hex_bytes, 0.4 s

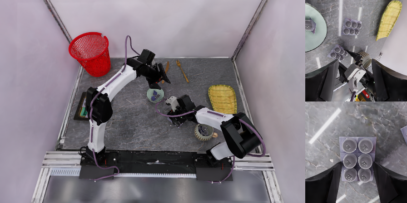R 112 935 408, -41 84 36, 67 1 74, 61. L 36 772 550, 60 77 21, 76 -63 15, 62. Camera 956, -3 87 49, 100 4 0

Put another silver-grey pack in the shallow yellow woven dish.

8007F78027F97FF80346680080080080080080046E
